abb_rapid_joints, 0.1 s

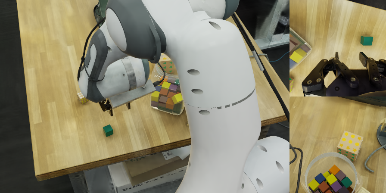R joints 3 30 -3 -132 6 163 -4, 514 -10 58, 0 1 -100, 4 100 1, 57. Camera -168 282 1042, 54 -31 -78, -49 -87 0
MoveAbsJ [2.6,29.7,-3.1,-132.5,5.6,162.7,-3.8], vmax, fine, tool0;
g_MoveTo 57.4;

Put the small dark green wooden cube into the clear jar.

MoveAbsJ [7.6,29.1,-4.1,-135.7,5.3,165.0,0.5], vmax, fine, tool0;
g_MoveTo 57.7;
